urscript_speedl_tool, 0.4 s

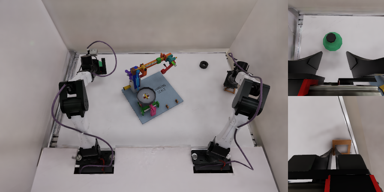R 529 929 609, 21 85 48, 92 0 -40, 8. L -318 876 713, -3 58 82, 100 -1 4, 92. Camera 950, -1 87 50, 100 1 0

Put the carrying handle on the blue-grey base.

speedl(in_tool([-0.001, -0.002, -0.006, 0.00, 0.00, -0.01]), a=5) # right
rq_move(255) # right
speedl(in_tool([0.000, 0.000, 0.000, 0.00, 0.00, 0.00]), a=5) # left
rq_move(4) # left
